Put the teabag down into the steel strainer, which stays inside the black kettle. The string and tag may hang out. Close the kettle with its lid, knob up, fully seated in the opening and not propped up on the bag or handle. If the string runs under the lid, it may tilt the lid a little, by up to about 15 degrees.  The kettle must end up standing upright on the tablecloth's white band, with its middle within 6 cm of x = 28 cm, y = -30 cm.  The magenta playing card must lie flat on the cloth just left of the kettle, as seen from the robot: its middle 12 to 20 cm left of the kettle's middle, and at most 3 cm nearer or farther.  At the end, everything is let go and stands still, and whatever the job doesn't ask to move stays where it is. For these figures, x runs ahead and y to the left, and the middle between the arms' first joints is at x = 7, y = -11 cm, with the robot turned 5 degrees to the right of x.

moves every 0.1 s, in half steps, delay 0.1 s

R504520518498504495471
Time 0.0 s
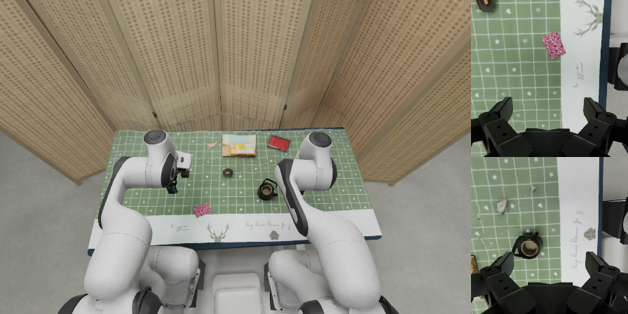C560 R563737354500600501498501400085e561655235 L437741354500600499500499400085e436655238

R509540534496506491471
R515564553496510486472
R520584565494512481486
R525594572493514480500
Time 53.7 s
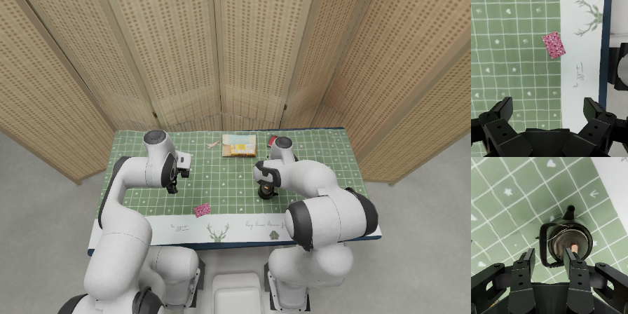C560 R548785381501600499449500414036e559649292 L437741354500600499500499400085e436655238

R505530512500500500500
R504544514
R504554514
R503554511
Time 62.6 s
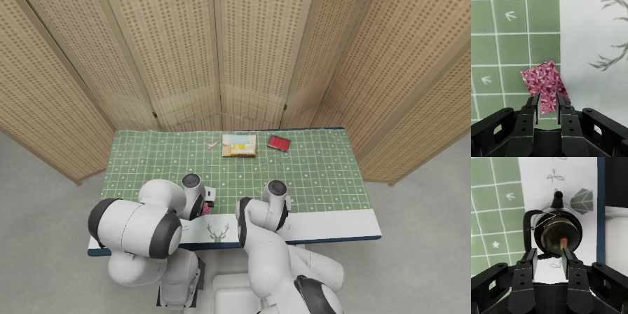C560 R535789333498600499494499400031e530663235 L456803347499600501500501400020e441648285

R517490486504500493500
R508494489503500495500e430652428
R506500489e448638449
R500510484
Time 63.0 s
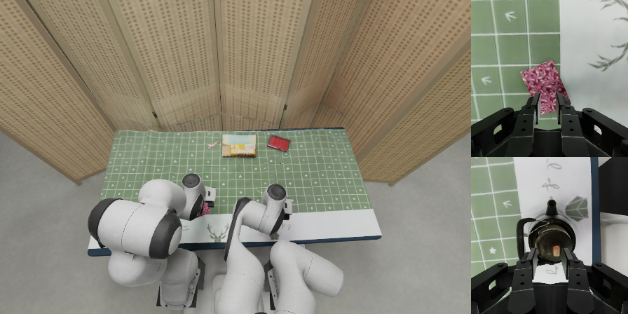C560 R537788331501600501494501400031e512690219 L456803347499600501500501400020e441648285

R498512483
R501508489
R503502495
hold
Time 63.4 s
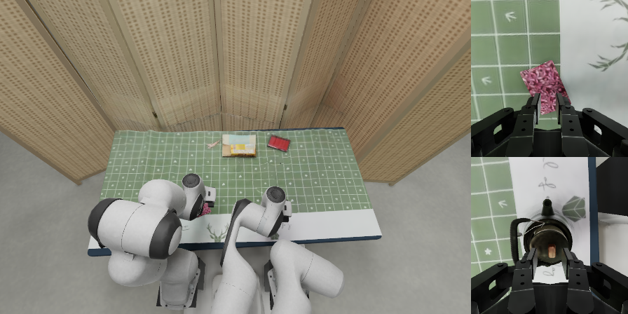C560 R537790329502600501494501400031e507706215 L456803347499600501500501400020e441648285

R497500494e495506502
R494502490e499488506
R493504492e501476507
R494504494e501474507
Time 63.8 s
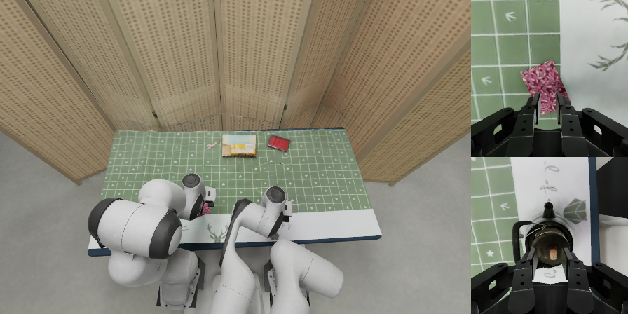C560 R538789329503600501494502400031e505713214 L456803347499600501500501400020e441648285

R494504494
R491502495
R492502498e504474505
R492500502e505474503
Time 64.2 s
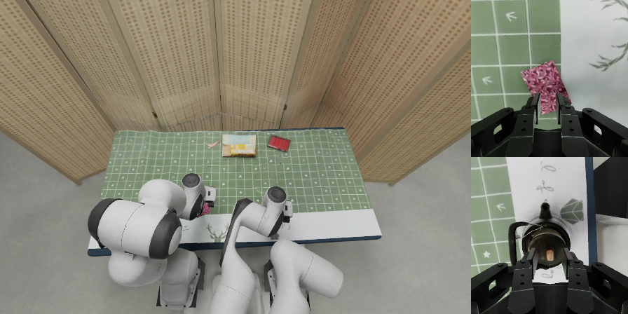C560 R538790329502600500493500400031e505713214 L456803347499600501500501400020e441648285

R492500502
R492500502
R492500502e506474501
R492500502e506474501
R492500502e506474501
R493500501e506474501
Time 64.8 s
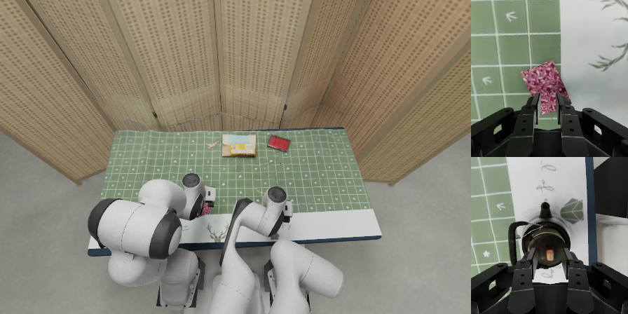C560 R538790329502600500493500400031e505713214 L456803347499600501500501400020e441648285

R495500502
Re506476501
Re506478501
Re506478501
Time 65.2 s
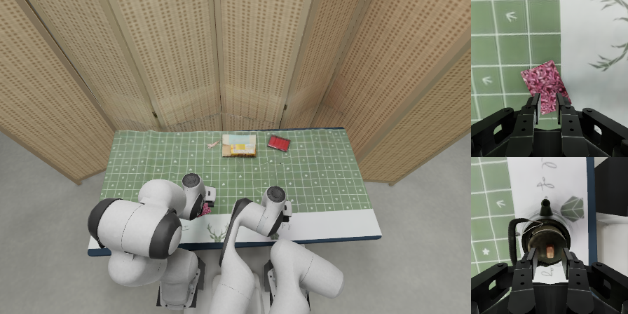C560 R537790329501600500494500400031e505713214 L456803347499600501500501400020e441648285

Re506478501
R501516498500500500491e496516500
R501532498500498500491e494518503
R502542496500498500491
R506546497
R510532498
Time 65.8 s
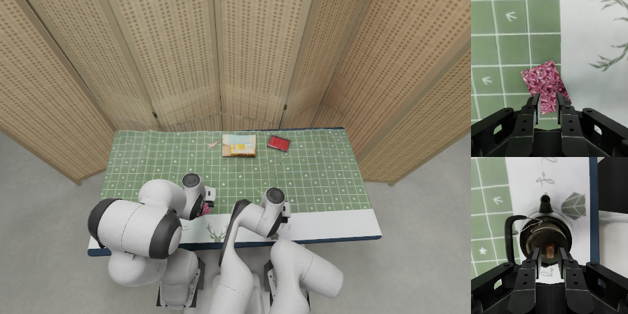C560 R536794328500600500494500400022e505714214 L456803347499600501500501400020e441648285

R511526501e493490510
R510522503501496498500e494484511
R509518500500496500478
R507516499500498500478
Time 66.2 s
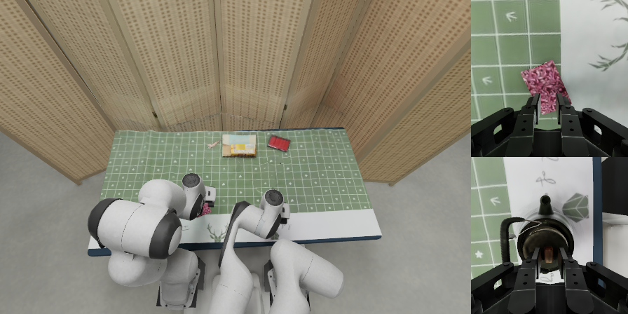C560 R536797329501600501495501400021e504714214 L456803347499600501500501400020e441648285

R507512499498498499479
R508510498498500499489
R508510498498500499489
R508510498498500499489
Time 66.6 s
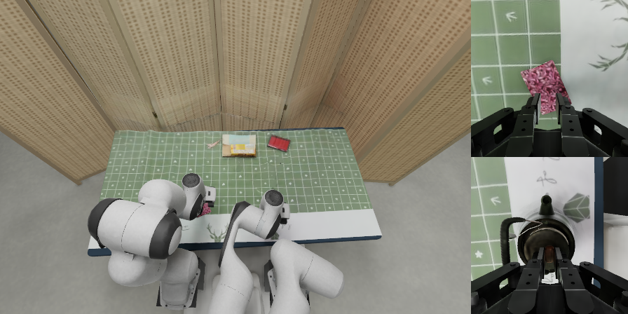C560 R536797329501600501495501400011e504713215 L456803347499600501500501400020e441648285

R508510498
R508510498
R508510498
R508510498
R508512498498482499490
R508516498498466499490
R509516496498454499490
R507516495498448499490
R506514492496446498490
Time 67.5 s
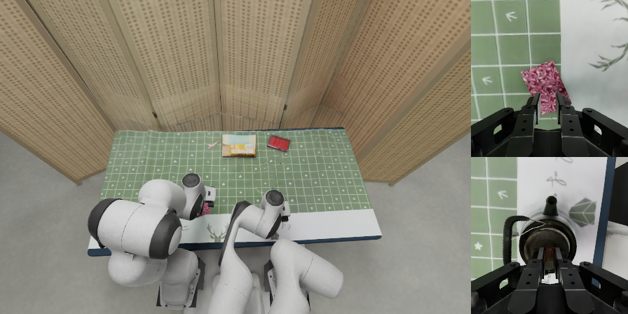C560 R536797330501600502512502401011e504713215 L456803347499600501500501400020e441648285

R507514490496444498490
R507514490496444498490e496486507
R507514490496444498490e496484507
R508514489496446498490
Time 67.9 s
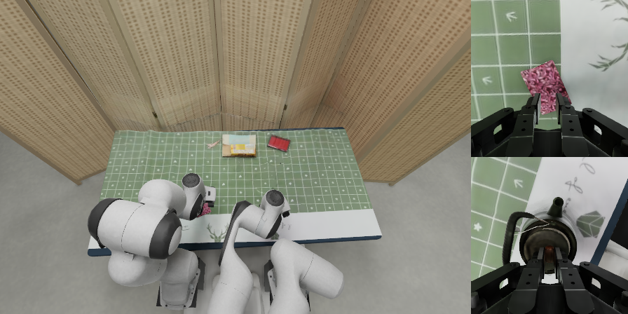C560 R536797330501600503539502408011e504713215 L456803347499600501500501400020e441648285

R508514489495446497490
R508514489495444497490
R508514489494444499490
R508514489494444499490
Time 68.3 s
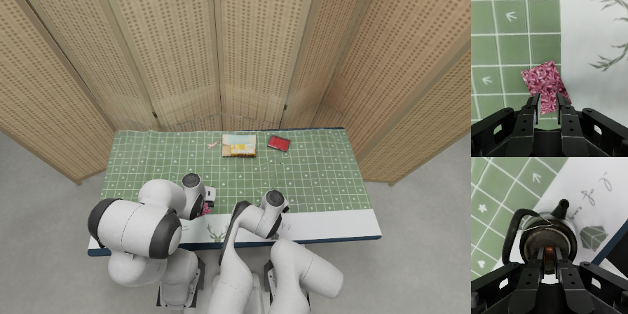C560 R537797330501600504563502423011e504711216 L456803347499600501500501400020e441648285

R507514488494444499490
R507514488494444499490
R507514488495444497490
R506518485494460499490e498482508
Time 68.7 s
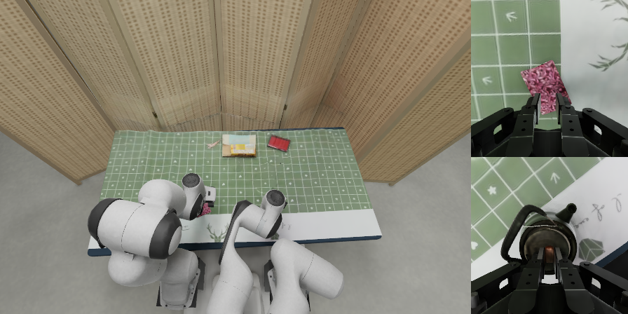C560 R537797330500600504583502444011e503711216 L456803347499600501500501400020e441648285

R507524483494478499490e497478510
R507530479494490499490
R507530479494494499490
R507530479494496499490
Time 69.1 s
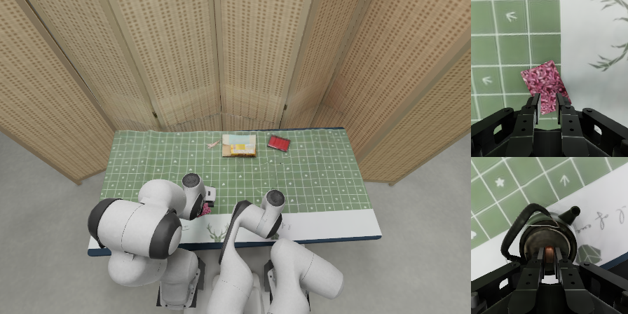C560 R537798330500600504589502454011e503710217 L456803347499600501500501400020e441648285

R508530477494496499490
R508528477494496499490
R508528477494498499490
R508528477492498498490e494488511
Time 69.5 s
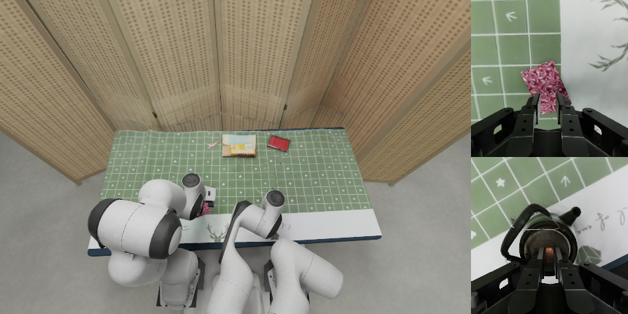C560 R537798331500600505589502455011e504708217 L456803347499600501500501400020e441648285

R506528476492498498490e495492509
R506526476492498498490
R506526476492498498490
R506526476492498498490
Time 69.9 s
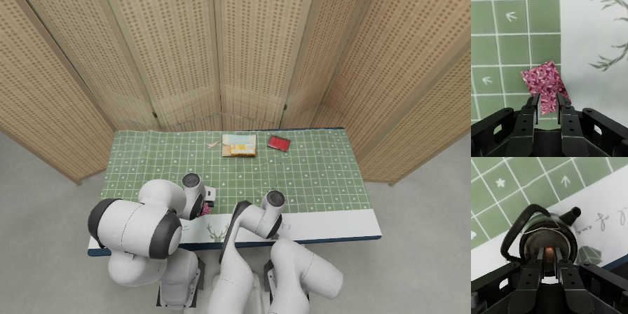C560 R537798331500600505589502455011e504707217 L456803347499600501500501400020e441648285

R506526476492498498490
R506526476492498498490
R506526476492498498490
R506526476492498498490
R506526476492498498490
R506526476492498498490
R506526476492498498490
R506526476492498498490
R506526476492498498490
R506526476492498498490
R506526476492498498490
R506526476492498498490
R506526476492498498490
R506526476492498498490
R506526476492498498490
R506526476492498498490
R506526476492498498490
R506526476492498498490
R506526476492498498490
R506526476492498498490
R506526476492498498490
R506526476492498498490
R506526476492498498490
R506526476492498498490
R506526476492498498490
R506526476492498498490
R506526476492498498490
R501512489490498497514
R499498502490498497513
R499486502490498497513
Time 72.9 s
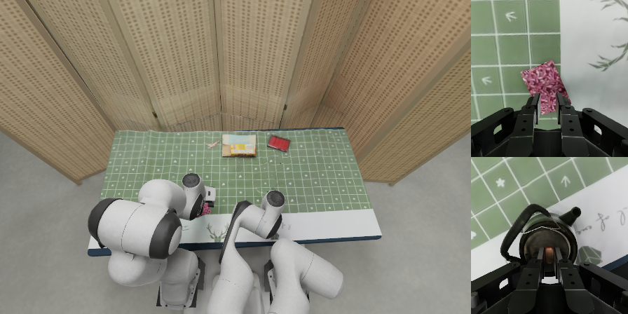C560 R537798331500600505589502455015e504707218 L456803347499600501500501400020e441648285

R500474500490498497505
R504458497492498498507
R505446496494498499507
R506446494496498498507
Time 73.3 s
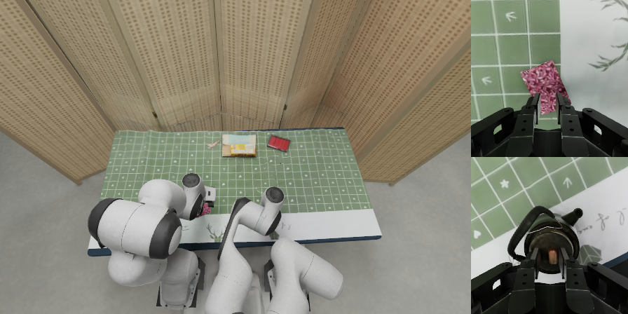C560 R536795332500600502589501455027e502705219 L456803347499600501500501400020e441648285

R506450492
R507466490497498494500
R506476489497498494500
R506484489498498492500
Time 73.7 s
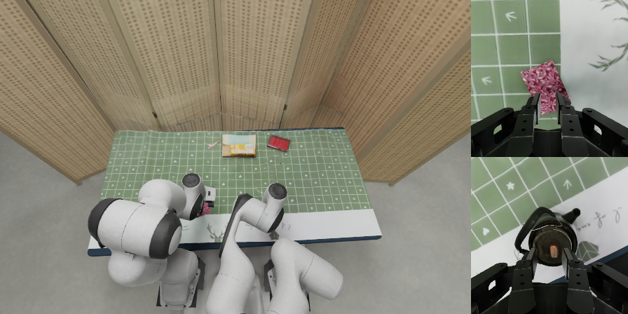C560 R536790332498600502589503455031e503703220 L456803347499600501500501400020e441648285

R507486490498498492500
R508486489498498492500
R510486490498498492500
R507486495501498494500
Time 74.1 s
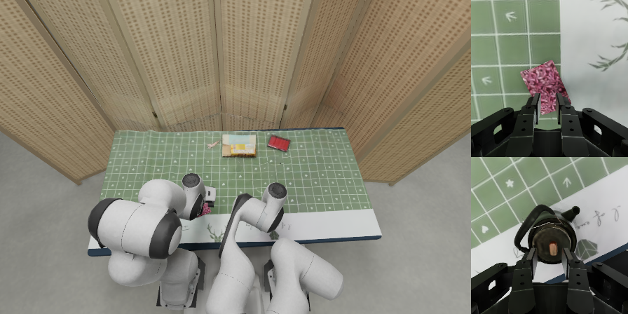C560 R536789331498600500589502455031e503703220 L456803347499600501500501400020e441648285

R507488499504500493500
R506490501503500495500
R506494501
R504498500
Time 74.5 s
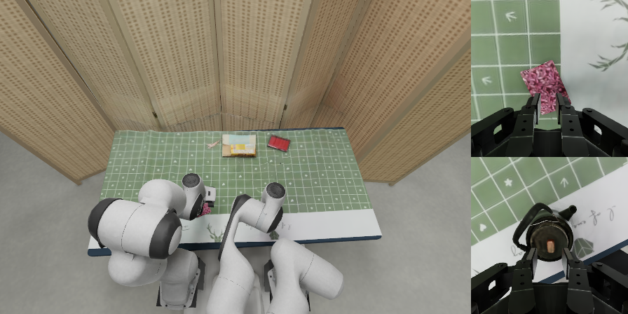C560 R537788331501600500590499456031e503706218 L456803347499600501500501400020e441648285

hold
R501504498
R502504496
R502504496
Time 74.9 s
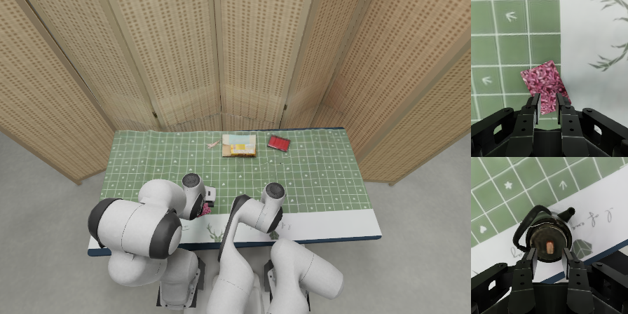C560 R537787331502600501590499456031e503708217 L456803347499600501500501400020e441648285

R502504496
R501504498
R499504497
R498504499
R498504499
R498504499
R496504498
R498504499
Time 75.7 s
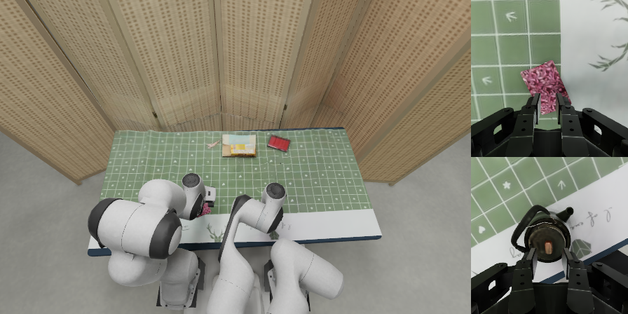C560 R537787331502600501590499456031e503708217 L456803347499600501500501400020e441648285

hold
hold
hold
R502500505
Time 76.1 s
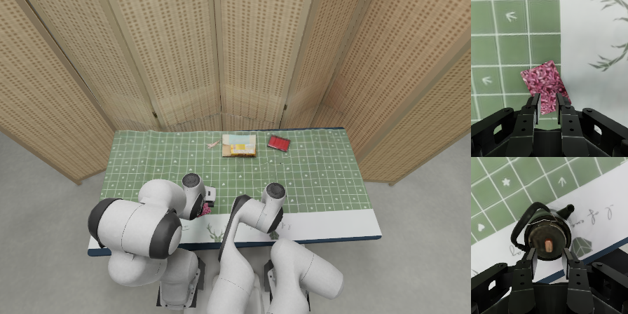C560 R537788330501600500590499456031e504707217 L456803347499600501500501400020e441648285

R502498505
R502498505
R500498504
hold
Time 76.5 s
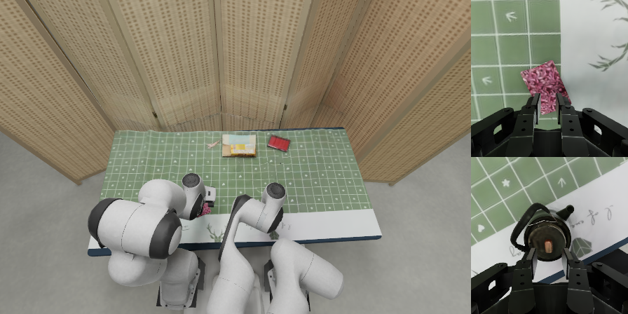C560 R537788330501600500589499455031e503707218 L456803347499600501500501400020e441648285

hold
hold
R513484505502490501500 L500520500
R530468507502482501500 L497540501
R555454511500472500500 L497548501
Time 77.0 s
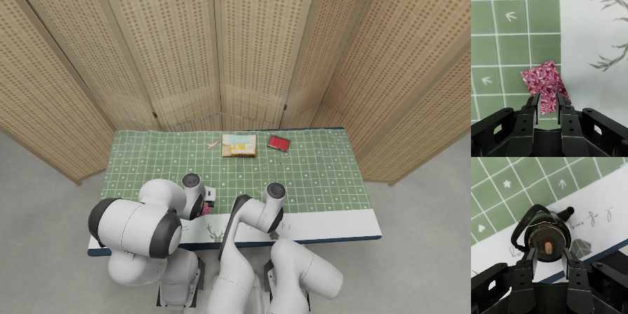C560 R538787331501600501591499458031e503707218 L456804348500600501500501400020e441648287

R573448512500468500500 L496552500
R570456510499472502500 L495544502
R569468507499474502500 L494534506
R562480504497474501500 L494522506
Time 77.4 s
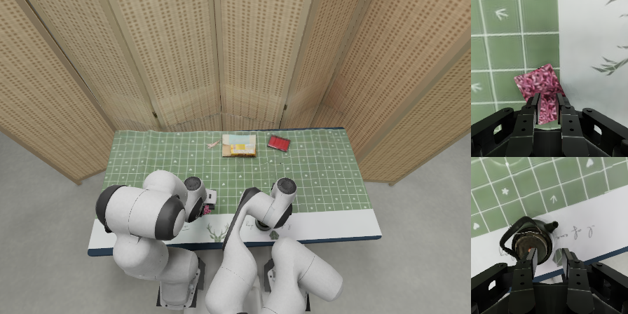C560 R548780334501600502596499472031e499704224 L456810347500600501498500400020e442650296

R555486500497476501500 L494516506
R543490500497480501500 L497510505
R534492500497484501500 L498508504
R527494501497486501500 L501506503
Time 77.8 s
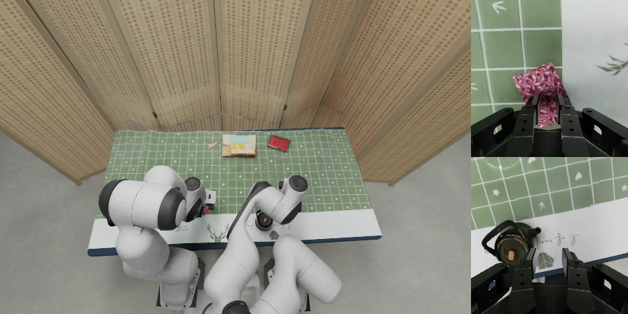C560 R557778335501600502599499484031e495701232 L455813347500600500499500400020e442652301

R521496500497488501500e489492526 L504504502
R518496501497490501500e488498523 L504504502
R515494501498492499500 L504504502
R514494503498492499500 L504504502
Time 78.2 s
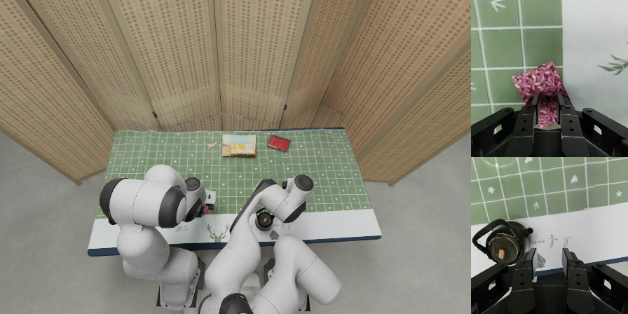C560 R561777335500600501599500489031e493699236 L455814347499600500499500400020e442652302

R506494501498494499500 L504506502
R501494503 L504510502
R496494503 L504508502
R496494503e496508503 L504506502
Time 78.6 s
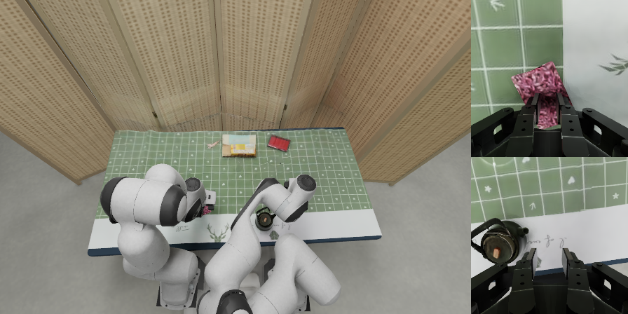C560 R563777335501600501600500491031e492699238 L455814347499600500499500400020e442652303

R496494503e496508503 L504504502
R497494501 L504504500
R496494500 L504504500
R496496498 L504504500
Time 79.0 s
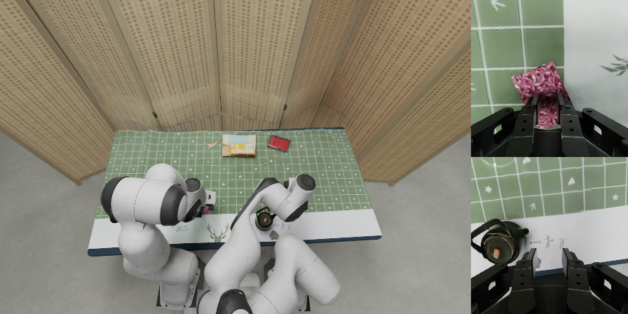C560 R563777335501600501600499492031e492699239 L455815347499600501499501400020e442653304

R496498498 L503504499
R497498496 L503504499
L503504499
L503504499
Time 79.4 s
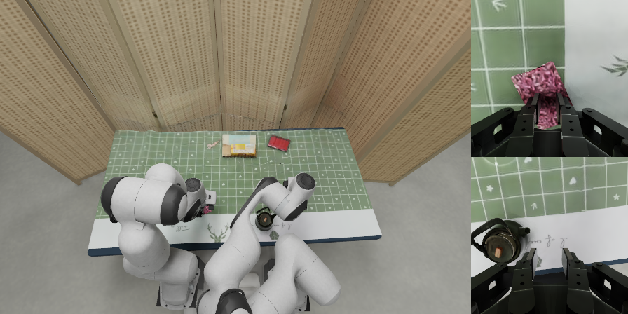C560 R562777335501600500600499492031e492699239 L455815348499600501500501400020e442653304

L503504499
L503504499
L503504499
L511504497
L520502497
L538502493
L552502492
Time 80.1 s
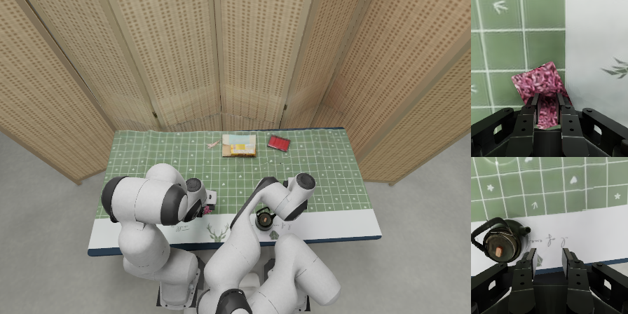C560 R562777335500600500600500492031e492699239 L457815348499600501500501400020e442653304

L572502484
L584500479
L594500473
L598500466
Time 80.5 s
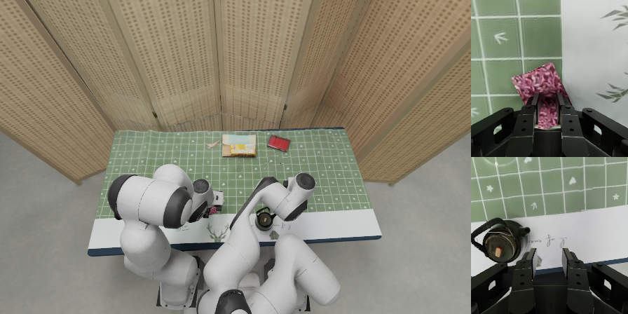C560 R562776335501600501600499492031e492700239 L466814347500600502500502400020e446653304

L594500460
L590500455
L584500450
L578500449
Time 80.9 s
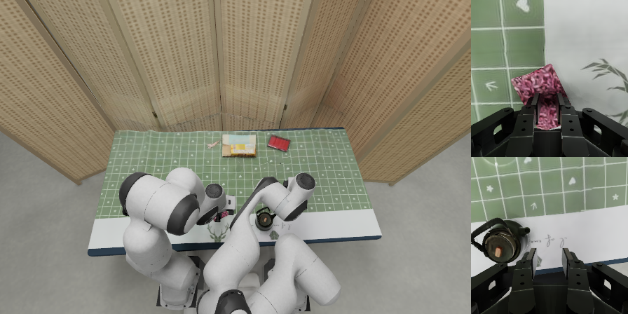C560 R562776335501600501600499492031e492701239 L481814342501600503499503400020e451653303

L554502459
L544502460
L535502464
L531500464
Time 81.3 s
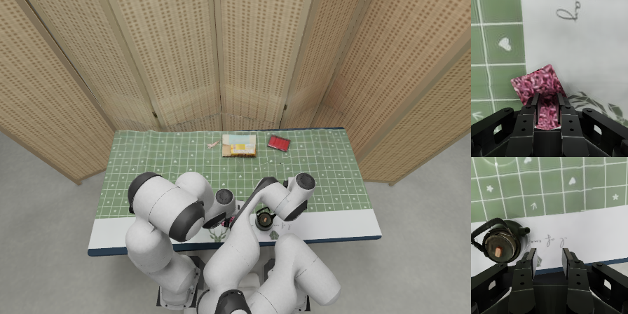C560 R562776335501600501600499492031e492701239 L490815336501600503499503400020e456654301

L528498465
L524498468
L518498471
L516498475
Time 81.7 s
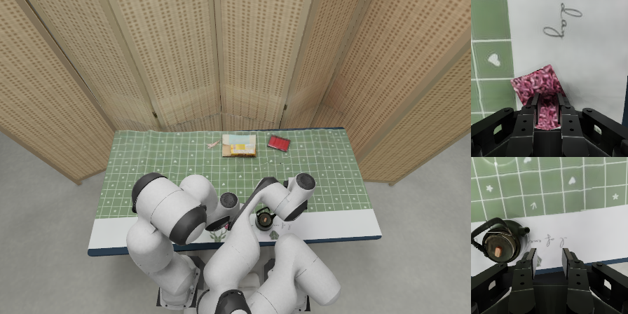C560 R562776335501600501600499492031e492701239 L495815332501600502499502400020e457654300

L511498479
L510496481
L510498481
L511498479
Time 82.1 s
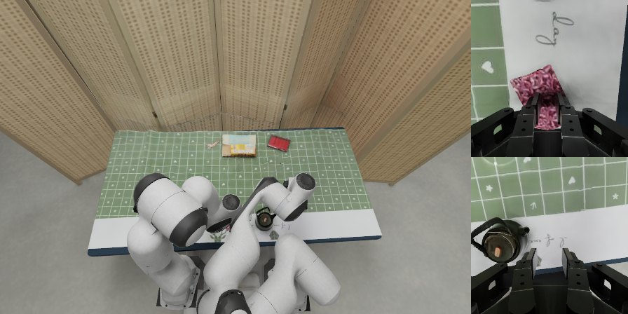C560 R562776335501600501600499492031e492701239 L497815330501600502499502400020e458654299

L509498482
L506498485
L502498488
L500498491
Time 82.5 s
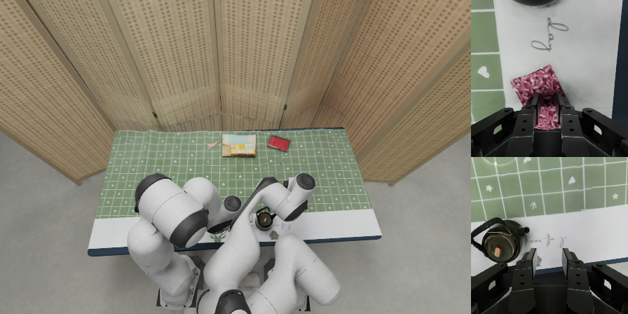C560 R562776335501600501600499492031e492701239 L498815329501600502499502400020e459654298

L500498491
L500500500500500500500
hold
hold
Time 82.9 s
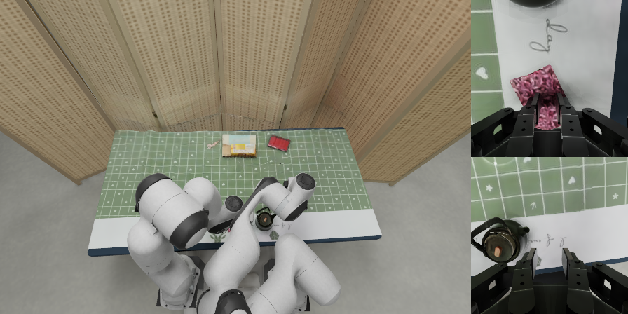C560 R562777335501600501600499492031e492701239 L498815328500600501499501400020e459654298

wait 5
L499486502500500500500
L499474502
L494442503
L486410506
L454380518
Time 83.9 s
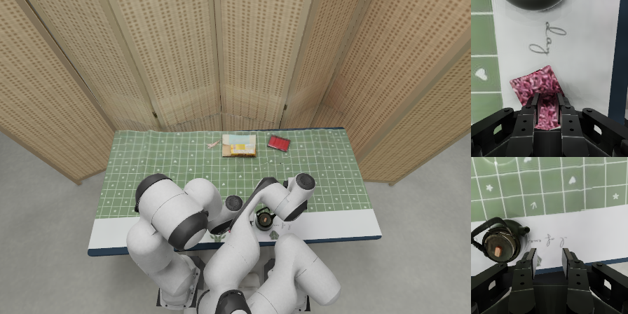C560 R562777335501600501600499492031e492701239 L499814328501600500501500400020e457653296

L424360527
L399358532506502501500
L410392520
L407402516
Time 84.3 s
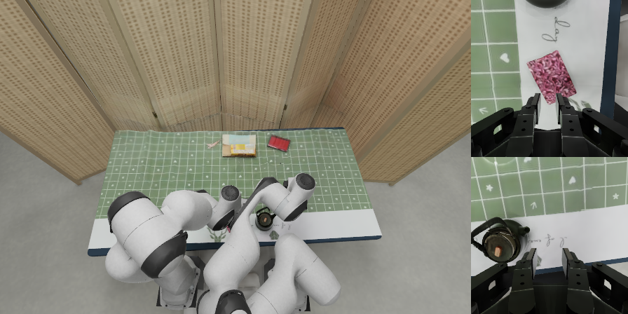C560 R562777335501600501600499492031e492701239 L493799332500600499500499400020e446648281

L415418511
L415422511
L426430510
L435440506
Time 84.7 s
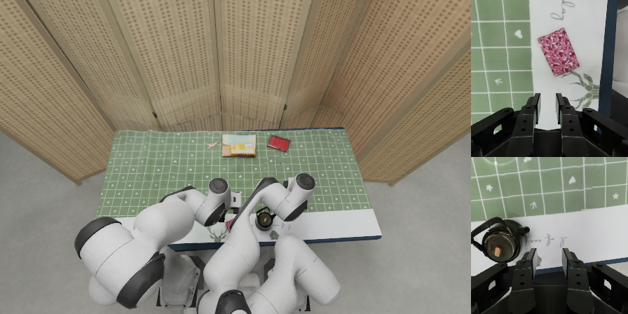C560 R562777335501600500600499492031e492701239 L483789335500600499501499400020e435647266

L453456500
L464470495
L472480494
L474486493
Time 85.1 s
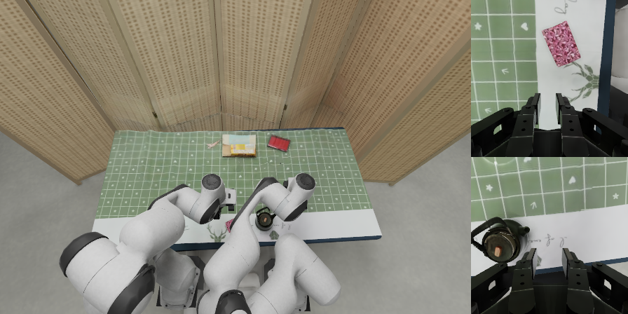C560 R562777335501600500600499492031e492701239 L480784337501600500501500400020e431648259

L473486495
L479484498
L486482501
L494484503
